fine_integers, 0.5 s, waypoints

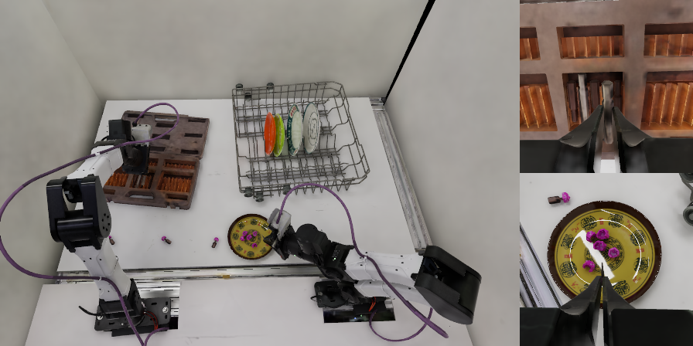R 165 -81 64, 54 74 -41, 81 -59 0, 2. L 439 303 67, 46 -10 -88, -19 -98 1, 11. Camera -166 -9 984, 52 -7 -85, -10 -99 2
16487,-8112,6436,-20398,-10327,-13273,234,43869,30272,6672,29851,-2760,7373,1090

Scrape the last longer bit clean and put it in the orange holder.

16506,-8082,6493,-20397,-10282,-13298,0,44087,30451,4672,29878,-2755,7327,0
